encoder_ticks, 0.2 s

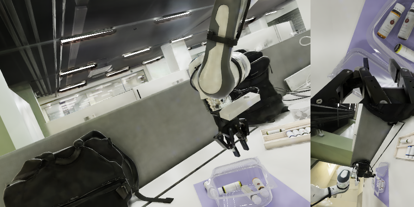R joints 25 22 -14 -126 2 146 20, 538 93 118, -2 -9 -100, 17 98 -10, 34. Camera 51 592 415, 88 -47 -6, -46 -81 -37
2334,2300,1894,613,2066,3709,2275,34

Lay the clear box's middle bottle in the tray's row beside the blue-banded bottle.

2370,2276,1899,595,2078,3703,2359,34
